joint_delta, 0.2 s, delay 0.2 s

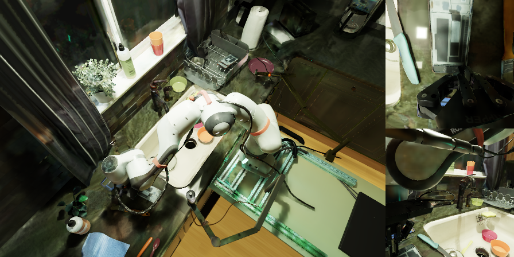R joints 40 44 20 -85 -18 126 52, 593 -399 25, 0 0 -100, 97 23 0, 12. Camera 652 64 1182, -41 -32 -85, -62 79 0

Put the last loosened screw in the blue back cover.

R503510498509499501501501
